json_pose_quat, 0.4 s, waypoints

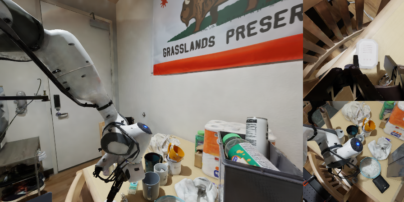R 414 11 65, -29 32 -90, 74 67 0, 46. Camera 248 -463 534, 62 77 -12, 78 -63 0
{"arm": {"position": [0.414, 0.011, 0.065], "rotation": [0.201, -0.395, -0.892, -0.088], "gripper": 0.046}}

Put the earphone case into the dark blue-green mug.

{"arm": {"position": [0.417, 0.010, 0.042], "rotation": [0.196, -0.400, -0.891, -0.090], "gripper": 0.062}}
